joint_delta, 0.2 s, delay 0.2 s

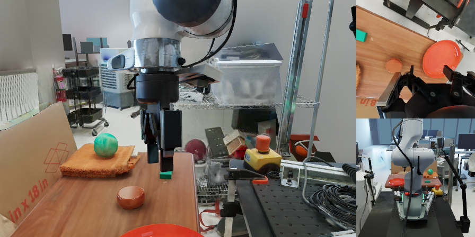R joints 5 15 0 -133 23 144 -41, 507 75 126, -5 23 -97, -44 87 22, 75. Camera 436 531 348, 8 -96 -28, -100 -8 0

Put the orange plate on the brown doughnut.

R466567520554586471489501
